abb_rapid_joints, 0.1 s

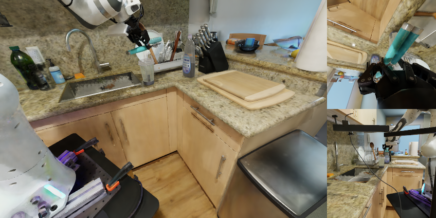R joints 13 -1 -1 -128 -23 158 33, 635 129 400, 55 -4 -83, 4 100 -2, 56. Camera 49 -433 513, 66 52 -55, 59 -81 -6
MoveAbsJ [12.7,-1.2,-0.5,-128.0,-23.5,158.1,32.9], vmax, fine, tool0;
g_MoveTo 56.0;

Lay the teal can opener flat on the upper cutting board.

MoveAbsJ [11.4,-4.6,-9.6,-125.9,-16.1,151.2,27.7], vmax, fine, tool0;
g_MoveTo 16.0;
